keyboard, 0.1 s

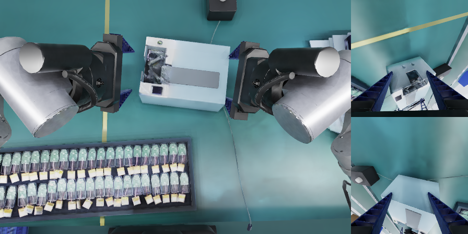R 132 626 186, -19 92 35, -11 34 -94, 85. L -84 619 198, 30 88 36, 9 -40 91, 82. Camera 699, 3 99 16, 100 -3 0

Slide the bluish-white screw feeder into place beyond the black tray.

R> a1 r1 x1 L> a1 r1 s1
